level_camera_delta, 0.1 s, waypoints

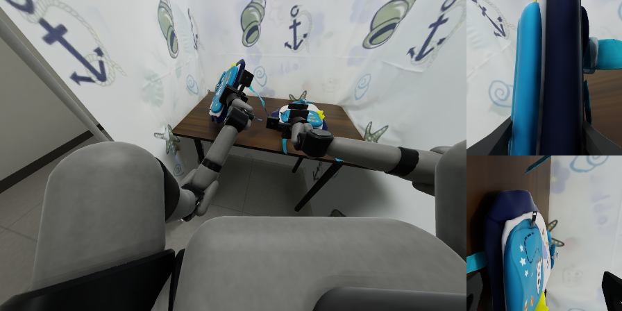R 240 295 505, 5 28 96, 3 -96 28, 89. L -10 215 599, -13 -7 99, 86 49 15, 42. Base. Camera 426, 0 72 69, 100 0 0

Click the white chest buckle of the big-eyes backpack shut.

R546500506501524499501 L522508519501479519458 B500500499
